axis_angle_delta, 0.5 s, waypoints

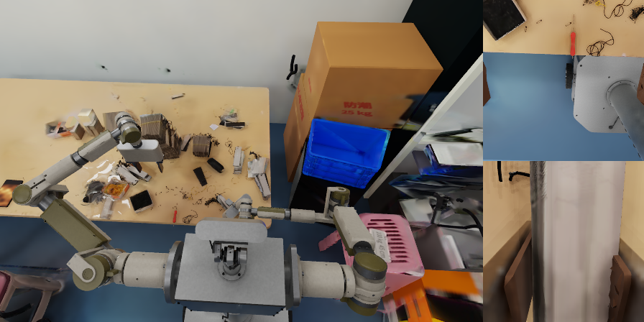R 409 57 21, 25 28 -93, 75 -66 1, 28. L 420 381 388, 0 -1 -100, 4 -100 1, 84. Camera -155 -31 1320, 56 3 -83, 5 -100 0

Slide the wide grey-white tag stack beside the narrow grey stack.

right position: 0.1 0.1 0.2; rotation: 0.16 -0.37 0.91 0.7; gripper: 8.4
left position: -0.1 -0.2 -0.1; rotation: 0.44 -0.01 -0.90 0.2
